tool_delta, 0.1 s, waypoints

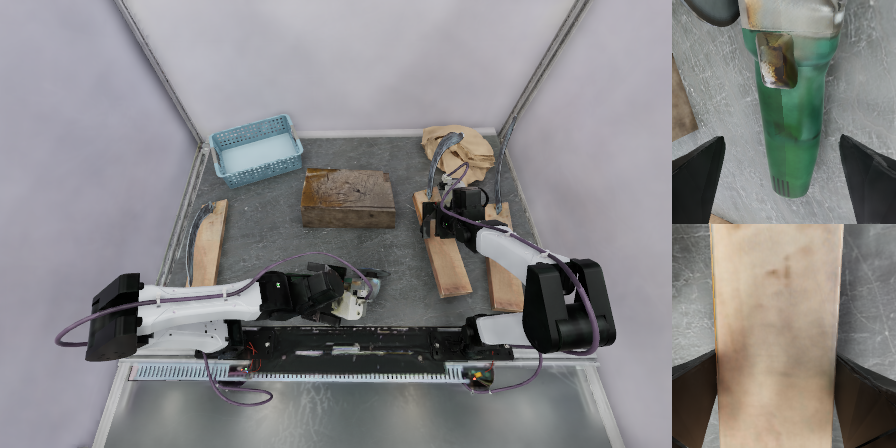R 274 800 436, -11 76 64, 99 7 9, 80. L -57 769 247, 40 83 39, -12 47 -87, 86. Camera 855, -3 87 49, 100 3 0

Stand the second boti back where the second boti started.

R503518506488506503460 L500500500501500499499
